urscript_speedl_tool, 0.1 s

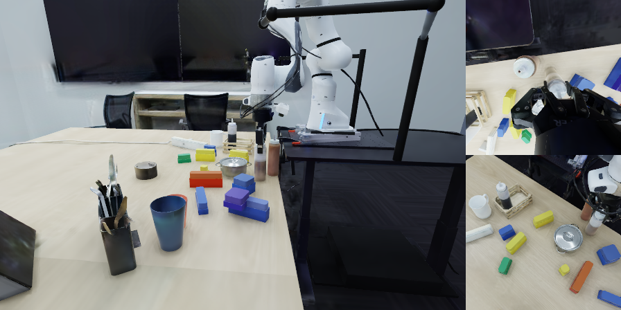R 113 298 979, 2 100 -2, -24 -1 -97, 48. Camera 430, 0 31 95, 100 0 0

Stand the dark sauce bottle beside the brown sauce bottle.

speedl(in_tool([0.000, 0.000, 0.000, 0.02, -0.02, -0.02]), a=5)
rq_move(230)
